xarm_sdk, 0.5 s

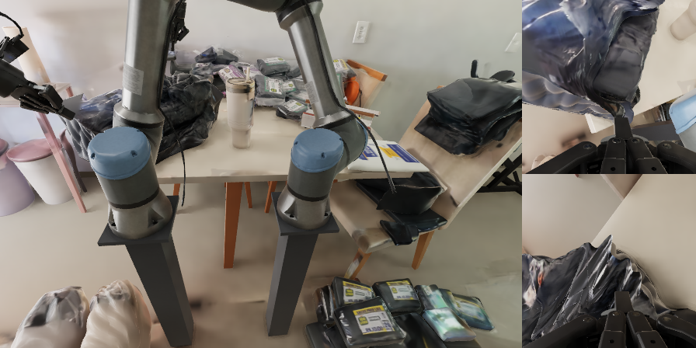R 644 211 315, 1 26 -97, 62 -76 -19, 0. L 197 417 213, 36 -53 -77, -35 -84 42, 0. Camera -474 -13 497, 80 -13 -59, -12 -99 6
right.set_servo_cartesian([643.7, 211.2, 315.3, -168.6, -9.8, 37.0])
right.set_gripper_position(0)
left.set_servo_cartesian([196.9, 417.0, 213.3, 151.4, -29.3, -7.8])
left.set_gripper_position(0)

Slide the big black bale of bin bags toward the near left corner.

right.set_servo_cartesian([650.5, 243.5, 303.6, -170.4, -9.0, 39.1])
right.set_gripper_position(4)
left.set_servo_cartesian([191.2, 421.0, 200.4, 150.1, -29.6, -8.3])
left.set_gripper_position(1)
